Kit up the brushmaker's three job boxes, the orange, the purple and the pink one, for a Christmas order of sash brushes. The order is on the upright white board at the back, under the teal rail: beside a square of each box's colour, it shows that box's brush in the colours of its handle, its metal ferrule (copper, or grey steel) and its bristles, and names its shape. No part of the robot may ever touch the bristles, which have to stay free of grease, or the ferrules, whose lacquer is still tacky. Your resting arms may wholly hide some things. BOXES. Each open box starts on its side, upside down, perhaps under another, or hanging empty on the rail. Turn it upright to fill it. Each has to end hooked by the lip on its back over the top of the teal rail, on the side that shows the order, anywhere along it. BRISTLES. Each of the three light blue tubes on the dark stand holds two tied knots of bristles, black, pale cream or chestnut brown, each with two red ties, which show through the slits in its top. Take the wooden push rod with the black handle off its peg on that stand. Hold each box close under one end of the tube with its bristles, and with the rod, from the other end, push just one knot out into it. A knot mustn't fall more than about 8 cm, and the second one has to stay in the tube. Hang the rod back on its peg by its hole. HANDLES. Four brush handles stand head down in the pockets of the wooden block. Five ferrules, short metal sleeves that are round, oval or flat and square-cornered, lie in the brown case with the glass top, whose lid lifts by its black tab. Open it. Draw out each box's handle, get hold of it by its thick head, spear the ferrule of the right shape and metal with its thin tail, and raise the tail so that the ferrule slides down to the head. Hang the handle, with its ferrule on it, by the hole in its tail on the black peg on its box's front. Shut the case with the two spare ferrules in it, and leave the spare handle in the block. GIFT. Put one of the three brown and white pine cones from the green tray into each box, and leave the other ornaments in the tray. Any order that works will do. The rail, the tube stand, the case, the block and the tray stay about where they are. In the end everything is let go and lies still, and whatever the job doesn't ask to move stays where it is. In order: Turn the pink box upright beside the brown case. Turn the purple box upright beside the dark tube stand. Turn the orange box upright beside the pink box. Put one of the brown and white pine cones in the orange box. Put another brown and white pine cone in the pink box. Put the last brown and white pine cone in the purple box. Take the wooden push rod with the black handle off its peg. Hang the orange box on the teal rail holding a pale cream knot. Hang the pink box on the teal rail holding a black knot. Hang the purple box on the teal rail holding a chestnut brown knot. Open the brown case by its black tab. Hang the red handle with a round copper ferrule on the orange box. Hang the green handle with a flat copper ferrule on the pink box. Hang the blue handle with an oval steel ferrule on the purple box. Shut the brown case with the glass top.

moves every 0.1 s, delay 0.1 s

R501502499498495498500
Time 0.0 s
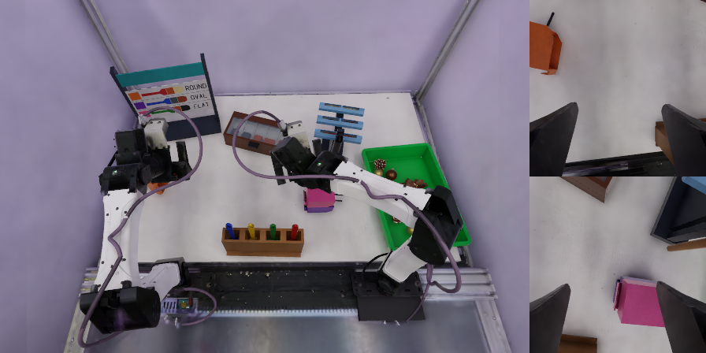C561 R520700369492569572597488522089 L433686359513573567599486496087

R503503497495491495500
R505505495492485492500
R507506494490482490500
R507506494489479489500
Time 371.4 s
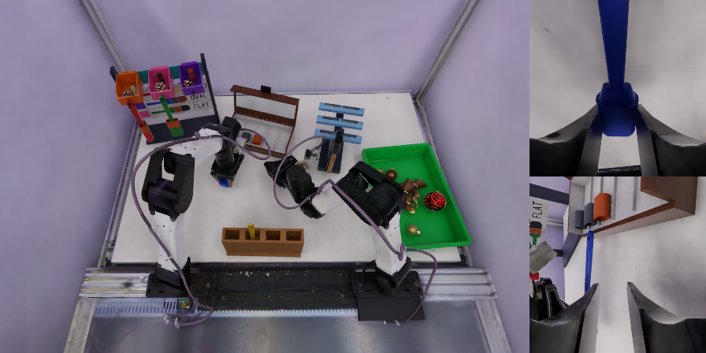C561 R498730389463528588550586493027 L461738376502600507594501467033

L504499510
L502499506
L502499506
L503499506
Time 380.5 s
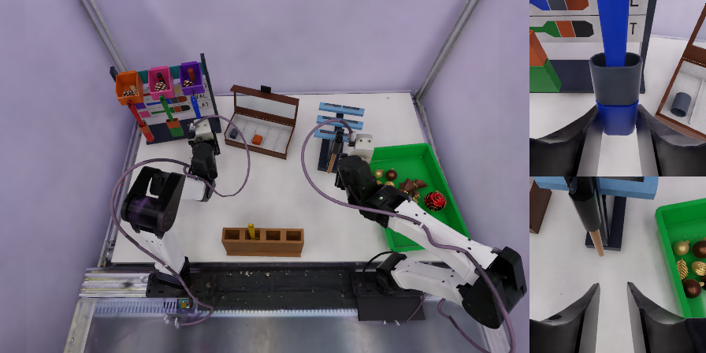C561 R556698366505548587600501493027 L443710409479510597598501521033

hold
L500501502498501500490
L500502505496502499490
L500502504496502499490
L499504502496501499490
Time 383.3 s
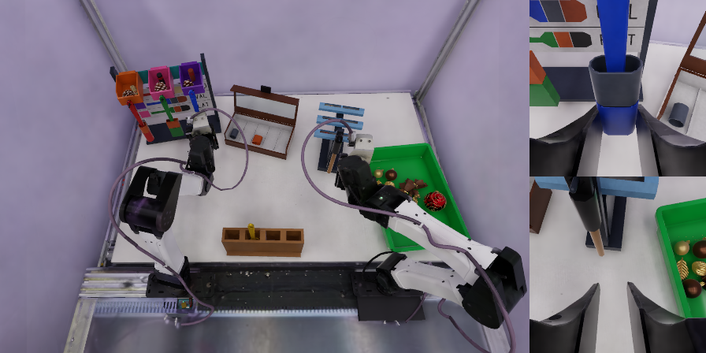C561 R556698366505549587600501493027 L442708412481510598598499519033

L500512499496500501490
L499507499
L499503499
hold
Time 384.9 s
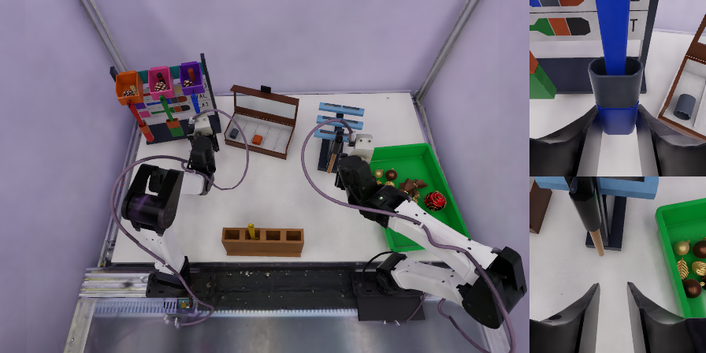C561 R556698366505549587600501493027 L442712413480516597598501520033

L501498500
L501498500
L501498500
L501498500
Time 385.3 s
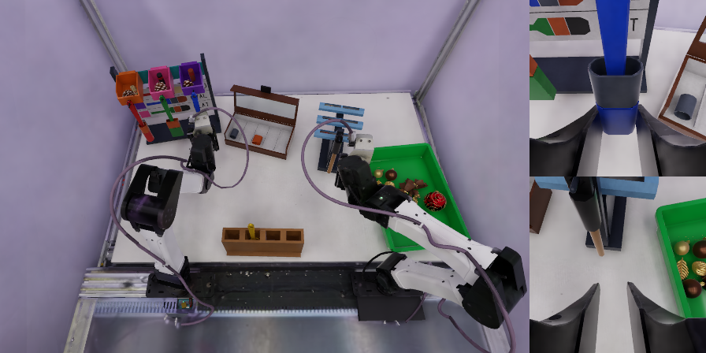C561 R556698366505549587600501493027 L442712413480517597598502520033

L501498500
L500497501
L500497501
L500497501
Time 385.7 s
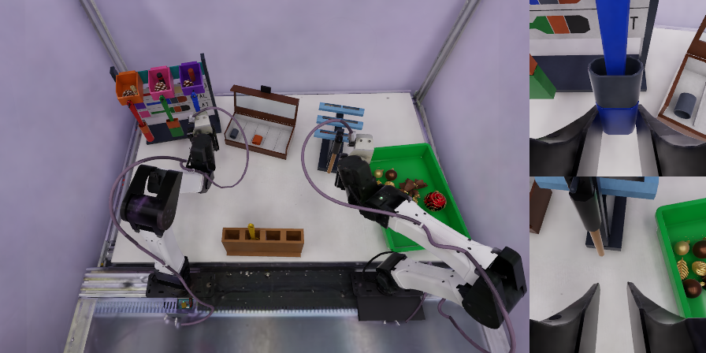C561 R556698366505549587600501493027 L442712413480518596598501520033

L500497501
L500498501
L500498501
L499495503502500500490
L499493506504500500490
L497494511506500501490
L497495514508500501490
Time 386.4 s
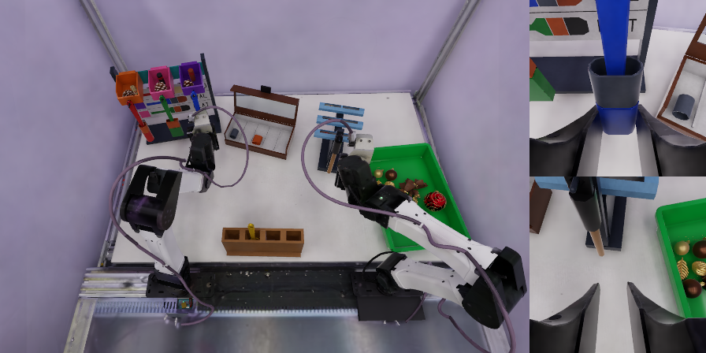C561 R556698366505549587600501493027 L442711413481518597598501519033

L498497513507500501490
L498502513506500502490
L498504512506500503490
L497503513507499503490
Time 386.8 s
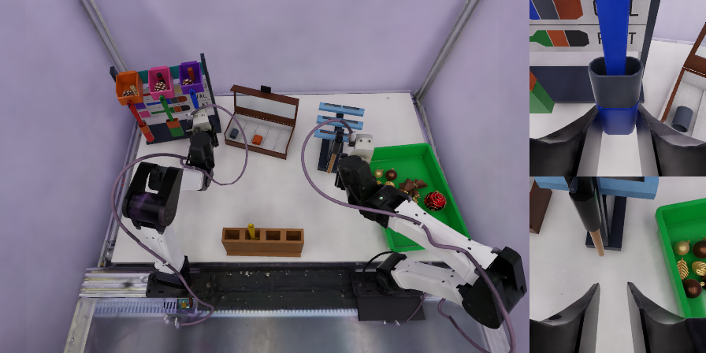C561 R556698366505549587600501493027 L442710416481513597598499519033

L497503511506499503490
L497504510505499503490
L497504510505499503490
L497504508504500502490
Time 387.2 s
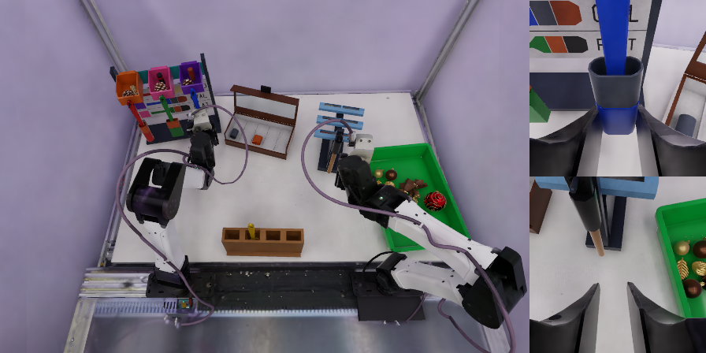C561 R556698366505549587600501493027 L441710419481509598598499519033

L498506505503500502490
L498505503
L499504502
L499506502
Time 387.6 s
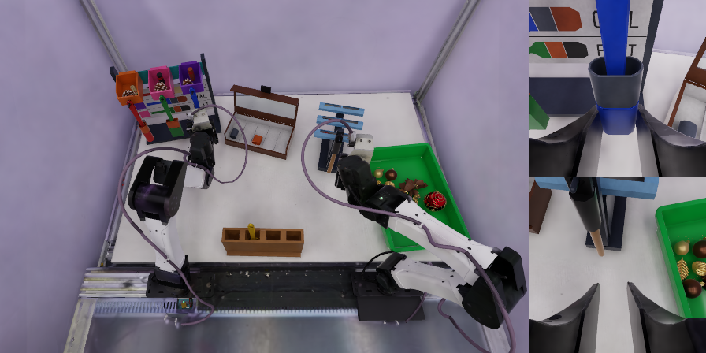C561 R556698366505549587600501493027 L441710420481506598598499519033

L499507502
L499507501
L499503501
hold
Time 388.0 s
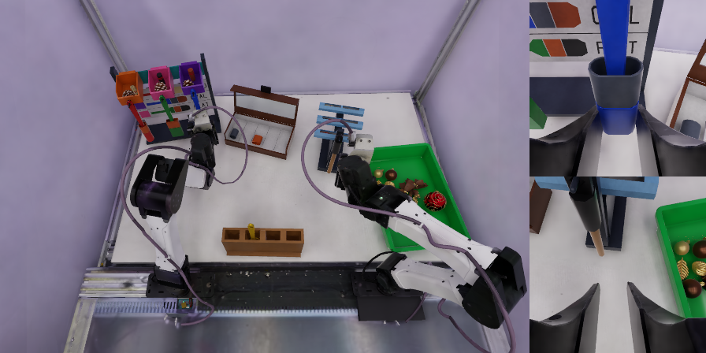C561 R556698366505549587600501493027 L441712421481506598598500519033

hold
hold
hold
hold
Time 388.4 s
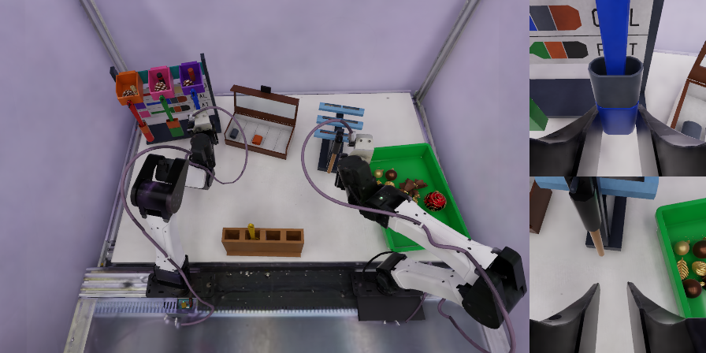C561 R556698366505549587600501493027 L441711421481505598598500519033

L500501500500499500517
L500501500500500500517
L500501500500500500517
L500503499
L500505499
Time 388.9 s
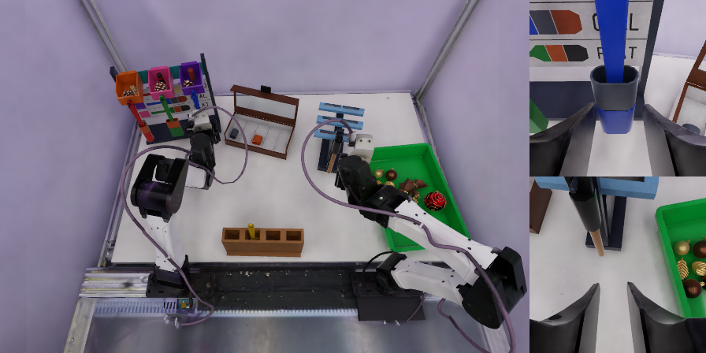C561 R556698366505549587600501493027 L441710421481503598598500519049

L500505499
L500505499
L500505499
L500504499
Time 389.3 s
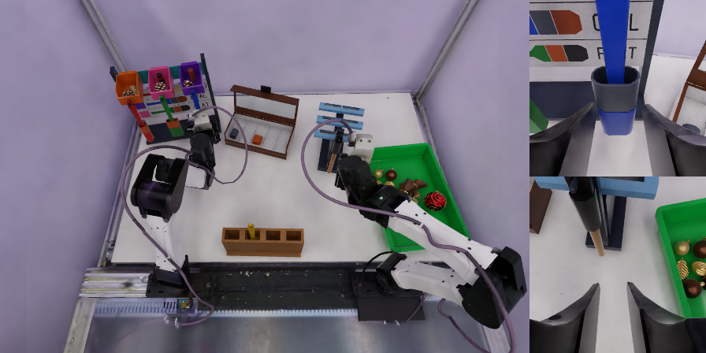C561 R556698366505549587600501493027 L441711421481503598598500519049

L503504484
L505503469
L505503470
L508491471500501504500
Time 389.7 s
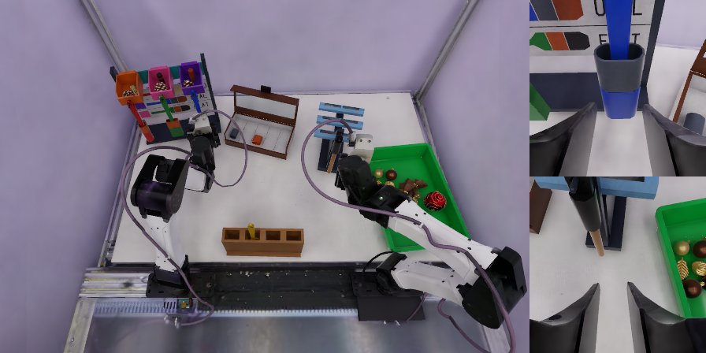C561 R556698366505549587600501493027 L440715417481508598598502519049

L513477478503503508500
L517475480502506515500
L520476484500508520500
L523477491499510524500
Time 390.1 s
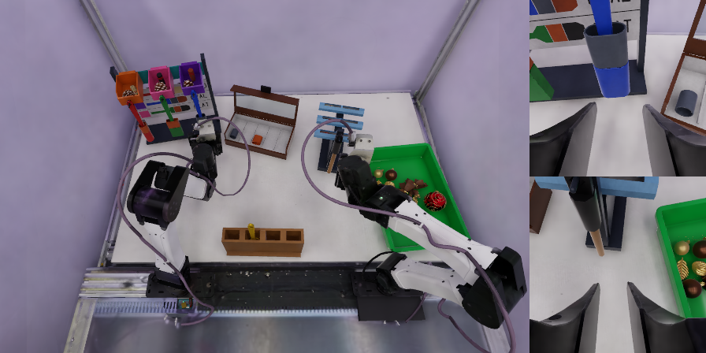C561 R556698366505549587600501493027 L444713411484507598598510515049

L525480494498511526500
L528481497497511527500
L531479501497512528500
L533474505497513528500
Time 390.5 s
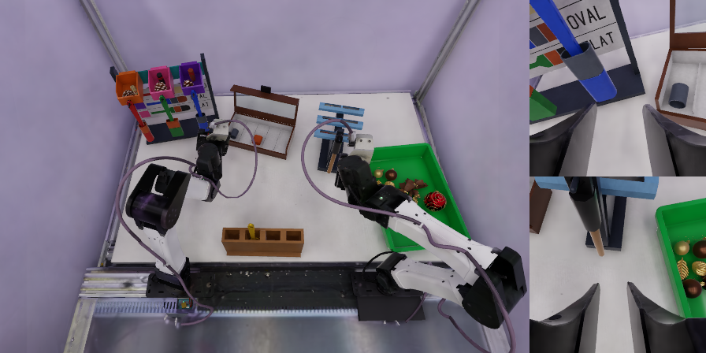C561 R556698366505549587600501493027 L450709410491507599594532506049

L534472506498513528500
L534472506497513528500
L535475505497513528500
L535476505496513528500
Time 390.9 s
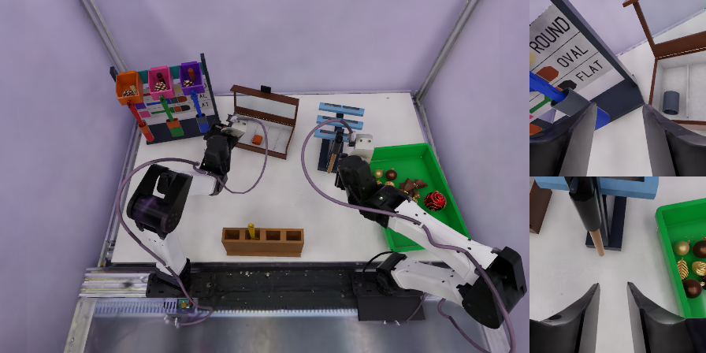C561 R556698366505549587600501493027 L460703414500508600583555495049

L534476504497514528500
L534476505497514528500
L534476504497514528500
L535476505497514528500
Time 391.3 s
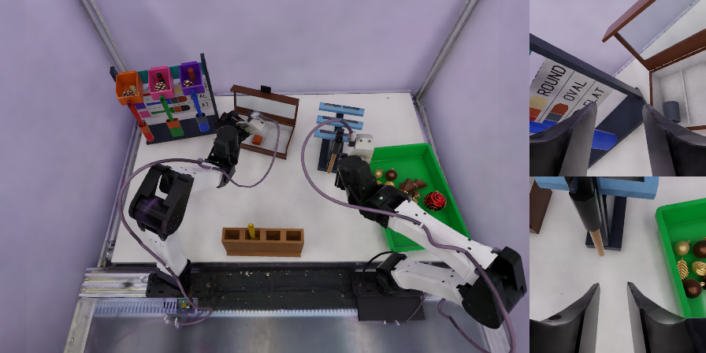C561 R556698366505549587600501493027 L469697417509512599565574485049

L535478505497514528500
L534483505496514529500
L534488505495513529500
L533495506494513530500
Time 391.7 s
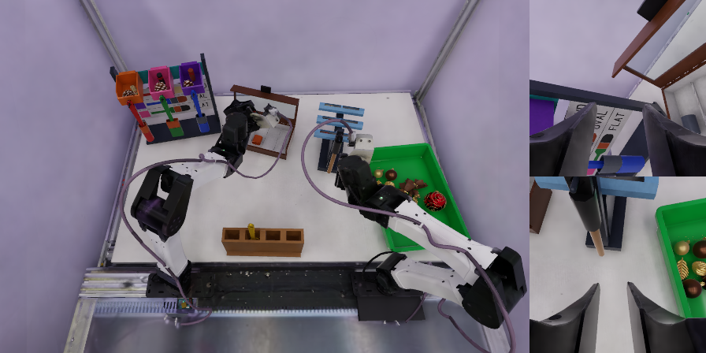C561 R556698366505549587600501493027 L478688421517515597543588479049

L533500507494514530500
L530504507493514531500
L529505508494514531500
L526507511494513528500
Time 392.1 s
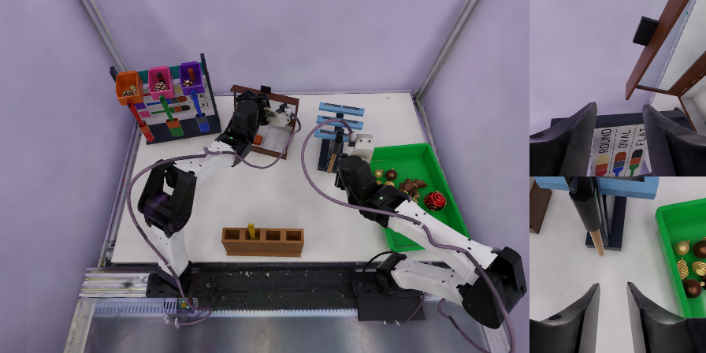C561 R556698366505549587600501493027 L486684425522523595516595473049

L524511512495511524500
L518513508495509517500
L514514506495506511500
L511512505496505506500
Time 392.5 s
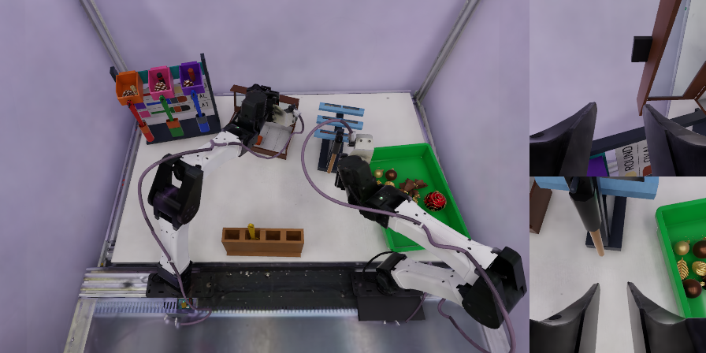C561 R556698366505549587600501493027 L491686430525531592494595470049

L510507507498503503500
L509506507498503502500
L509506506498502501500
L508505506
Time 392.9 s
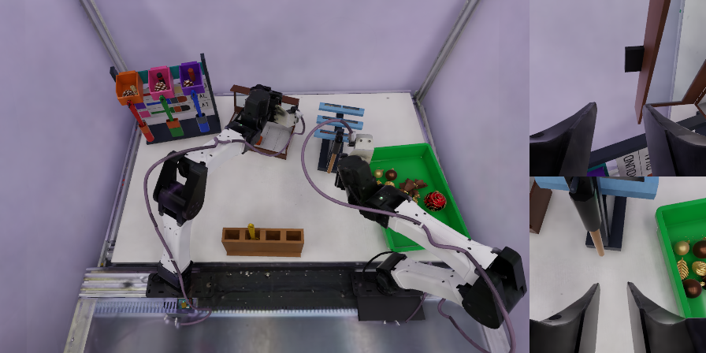C561 R556698366505549587600501493027 L493688433525533591490594469049

L508504505
L507504504
L506503502
L505502500
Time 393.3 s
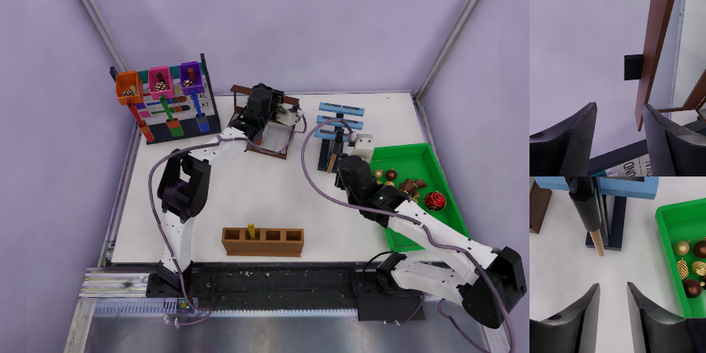C561 R556698366505549587600501493027 L494689435526533591490594469049

L504501499
L504501498
L504501498
L504501498
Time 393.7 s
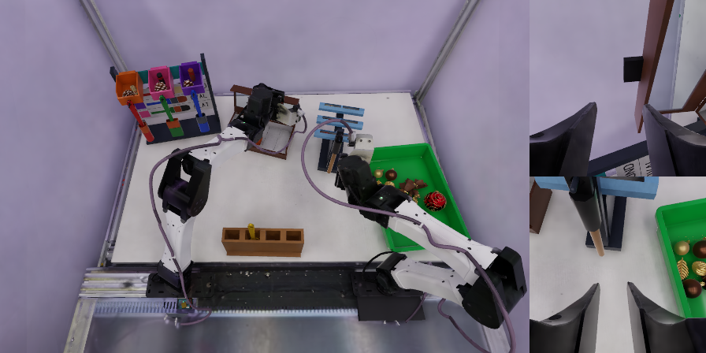C561 R556698366505549587600501493027 L495689435526533591490594468049

L503501498
hold
hold
hold
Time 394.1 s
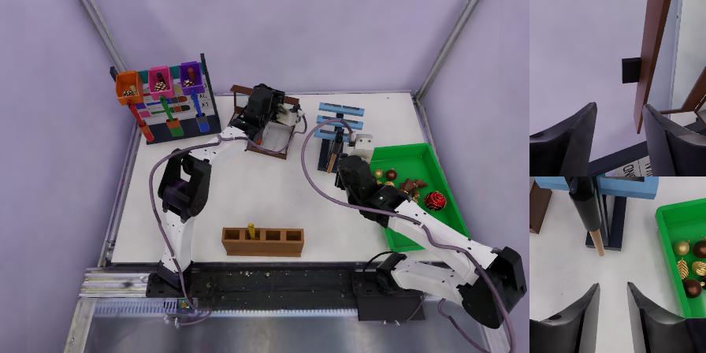C561 R556698366505549587600501493027 L495690435527534590489594467049

hold
hold
L500499500500500500460
L500499500500500500460
L500499500500500500462
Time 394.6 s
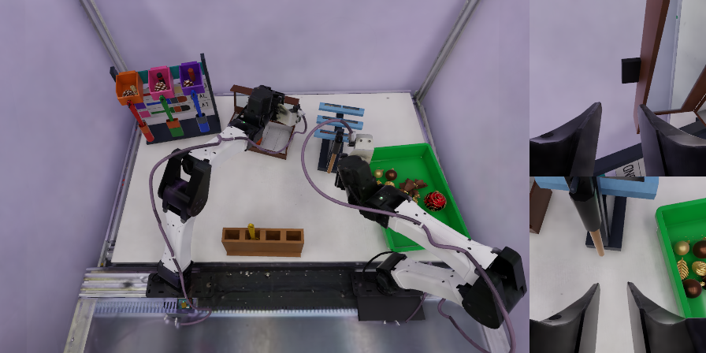C561 R556698366505549587600501493027 L495690435527535590489594467025

L500499500500500500490
hold
hold
hold
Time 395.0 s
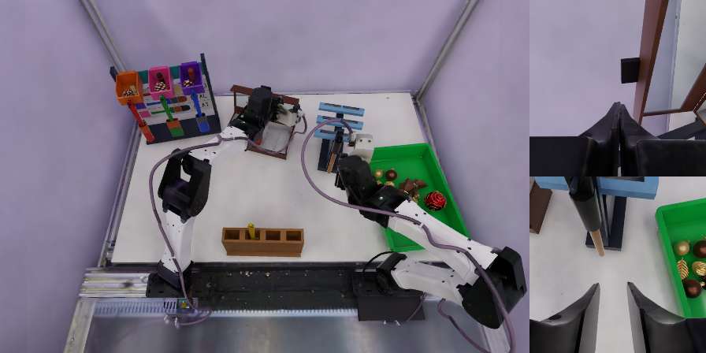C561 R556698366505549587600501493027 L495690435527535590489594467000

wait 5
L502506506
L504511511
L504512511
L505517510
L504515509
L504510510
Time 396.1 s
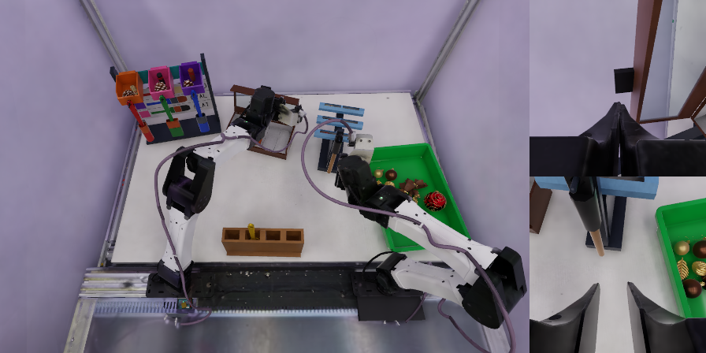C561 R556698366505549587600501493027 L497693437527536589488593466000

L503505508
L502504508
L501502508503500498500
L502502509503500498500
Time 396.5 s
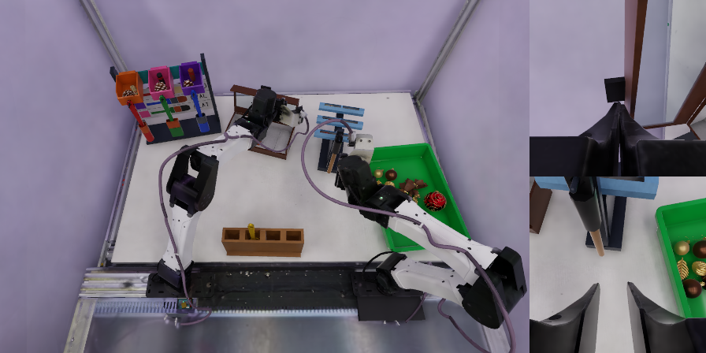C561 R556698366505549587600501493027 L498696439527537589488593465000

L501504509503500499500
L501504510
L500503510503499499500
L499500508503499499500
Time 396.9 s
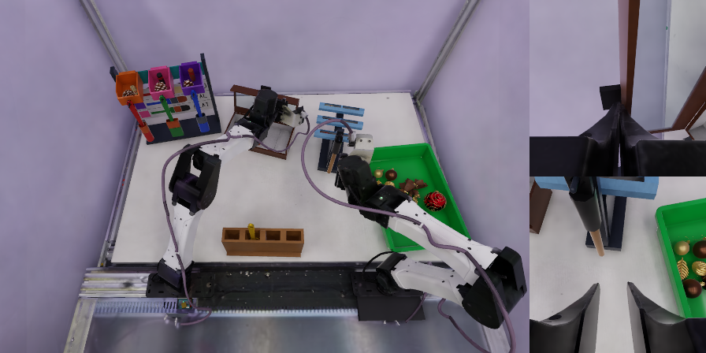C561 R556698366505549587600501493027 L499698440527537589488593465000

L498499506
L497498505
L497498505
L497498505
L497499504
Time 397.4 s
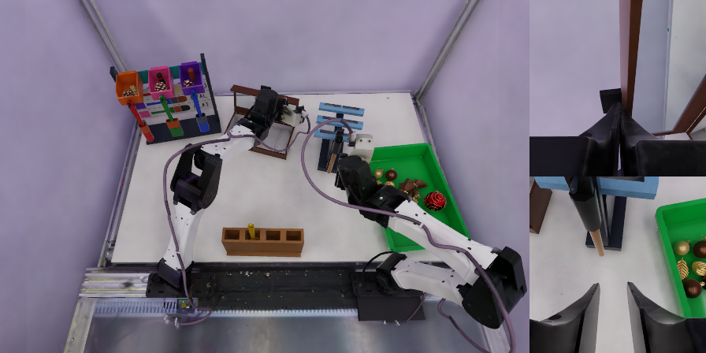C561 R556698366505549587600501493027 L499698441527536589488593466000

L497499503
L498498502
hold
hold
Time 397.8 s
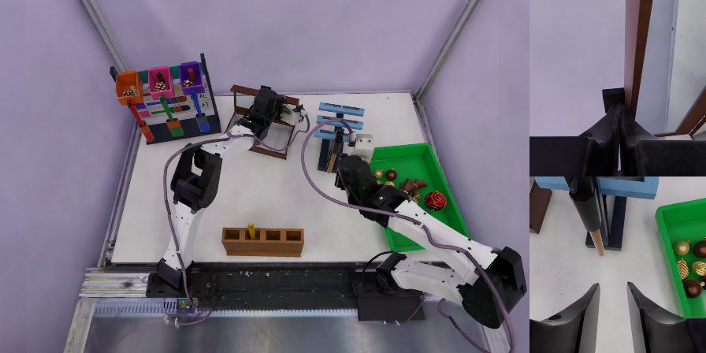C561 R556698366505549587600501493027 L498698442527534590490594468000

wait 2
L498502493
L496502486
L494503480
L492501474
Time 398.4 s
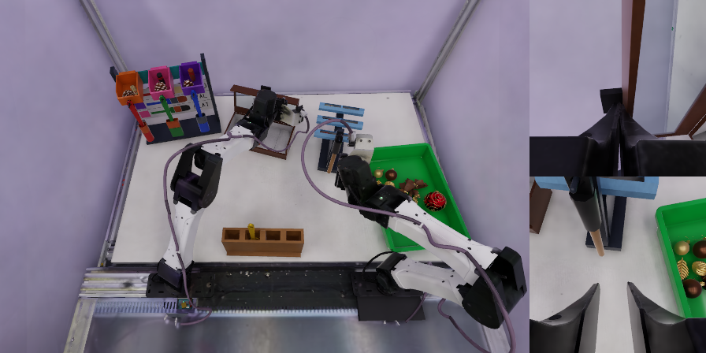C561 R556698366505549587600501493027 L498698442527533590490594469000

L491502469
L490503467497500501500
L489507464
L489510460497500501500
